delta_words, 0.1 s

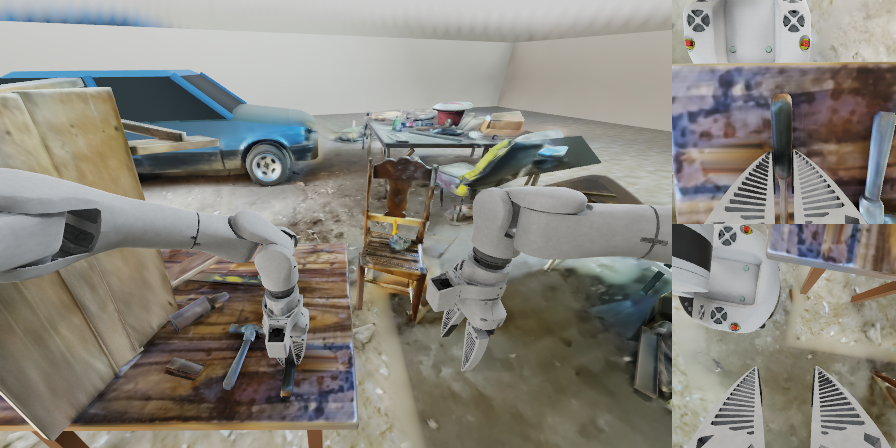R 261 521 371, 0 100 1, -18 -1 98, 71. L -111 638 419, 0 100 1, -100 0 0, 23. Base. Camera 667, 0 50 87, 100 0 0

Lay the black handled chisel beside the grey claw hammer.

R right 0 tipaway 0 L down 1 tipaway 0 open 29 B500500500
